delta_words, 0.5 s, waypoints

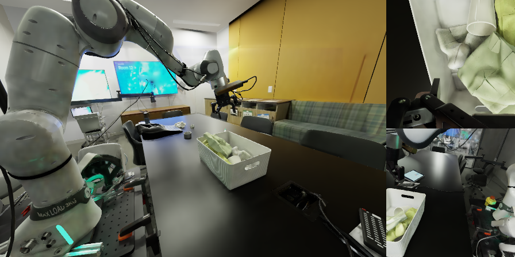R 194 160 713, 28 96 4, -95 28 -15, 89. Camera 509, -2 30 95, 100 6 0

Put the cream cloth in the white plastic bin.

R right 3 up 2 away 2 tipaway 0 open 1
